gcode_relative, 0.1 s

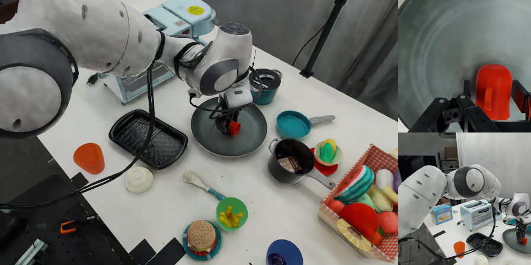R 728 -5 27, 0 -8 -100, 98 21 -1, 54. Camera 305 -293 688, 41 42 -81, 71 -70 0

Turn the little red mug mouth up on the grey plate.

G91 G1 X-0.1 Y-0.8 Z-0.2 A4.0 B1.0 C-0.2 S54.4
